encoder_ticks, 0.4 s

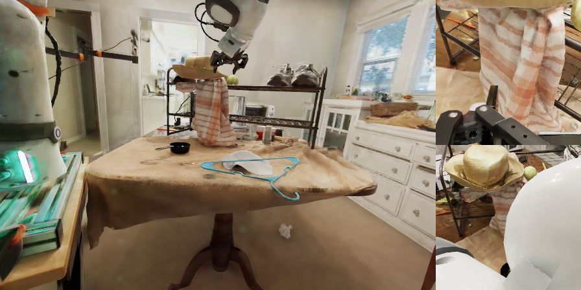R joints 11 10 -17 -112 67 111 64, 628 147 363, 19 83 -52, 98 -21 2, 79. Camera 174 -644 256, 48 85 -24, 88 -48 6
2177,2158,1859,773,2806,3314,2773,79

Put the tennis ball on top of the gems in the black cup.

2123,2462,1902,1168,2930,3158,2823,79
